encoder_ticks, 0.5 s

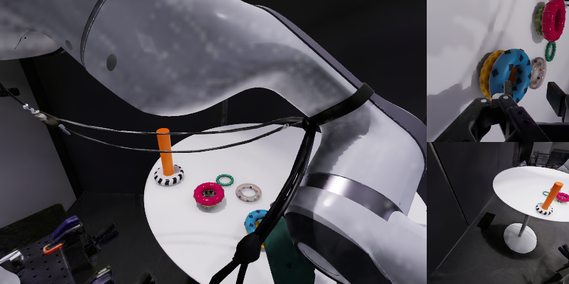R joints -43 41 -9 -92 50 98 -49, 511 -338 96, 31 70 -64, 26 59 77, 45. Camera 190 -492 494, 60 64 -48, 72 -69 -2
1559,2518,1950,1004,2620,3167,1486,45

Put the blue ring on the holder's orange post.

1525,2614,1965,1102,2639,3125,1474,45
